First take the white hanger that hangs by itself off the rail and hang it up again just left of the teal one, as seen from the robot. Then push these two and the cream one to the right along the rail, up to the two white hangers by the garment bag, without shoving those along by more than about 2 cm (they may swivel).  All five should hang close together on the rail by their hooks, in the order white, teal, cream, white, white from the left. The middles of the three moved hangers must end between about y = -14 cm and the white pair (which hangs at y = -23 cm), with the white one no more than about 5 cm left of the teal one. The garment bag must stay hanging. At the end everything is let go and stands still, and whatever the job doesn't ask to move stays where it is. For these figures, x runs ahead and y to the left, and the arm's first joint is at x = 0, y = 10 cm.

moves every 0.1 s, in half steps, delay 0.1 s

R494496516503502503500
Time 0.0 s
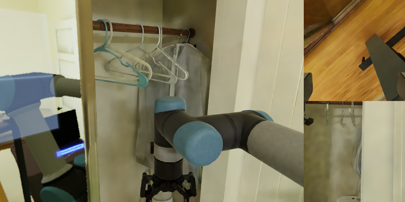C514 R512605360500600499600500503085

R488492532510502507500
R477482563519504513500
R470476581525504517500
R464466608532508523500
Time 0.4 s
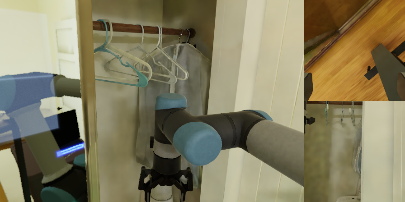C514 R508602369493599509600506501085

R462460622537508525500
R466454631543510527500
R472454628543508529500
R484454623546510530500
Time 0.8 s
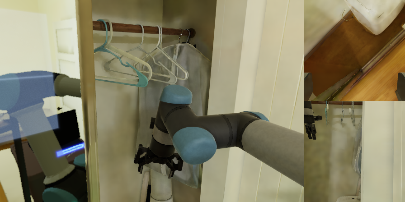C514 R502594391479591534597523500085

R492454621548508529500
R507452610552508529500
R519450601555508530500
R537446580559506529500
